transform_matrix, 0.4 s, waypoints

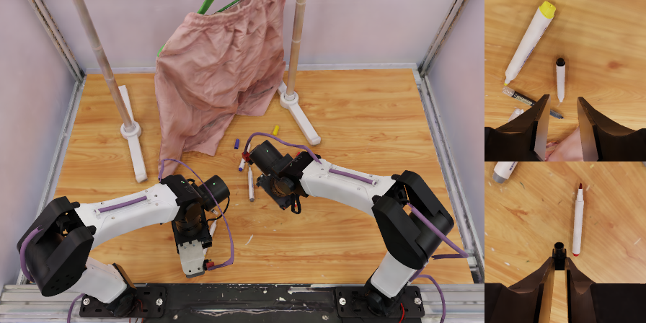R 250 -90 54, 34 12 -93, 67 -73 15, 12. L 179 149 51, -1 4 -100, -26 96 4, 30. Camera -171 -9 979, 50 3 -86, 0 -100 -3
right matrix: 0.664 0.665 0.341 0.250 0.670 -0.732 0.124 -0.090 0.332 0.146 -0.932 0.054; gripper: 0.012
left matrix: -0.964 -0.264 -0.012 0.179 -0.264 0.964 0.041 0.149 0.001 0.043 -0.999 0.051; gripper: 0.030

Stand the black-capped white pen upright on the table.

right matrix: 0.667 0.628 0.400 0.263 0.637 -0.760 0.131 -0.091 0.386 0.167 -0.907 0.067; gripper: 0.000
left gripper: 0.029
